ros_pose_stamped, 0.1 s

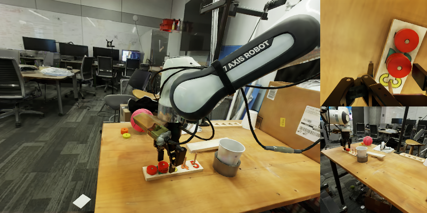R 510 342 40, -3 0 -100, 94 33 -3, 57. Camera 106 510 387, 91 -28 -32, -26 -96 11
pose: {position: {x: 0.5098, y: 0.3418, z: 0.0403}, orientation: {x: -0.581, y: -0.814, z: 0.010, w: 0.012}}
gripper: {position: 0.0573}

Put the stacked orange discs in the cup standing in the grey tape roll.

pose: {position: {x: 0.5181, y: 0.3483, z: 0.0271}, orientation: {x: -0.577, y: -0.817, z: 0.000, w: 0.001}}
gripper: {position: 0.0571}
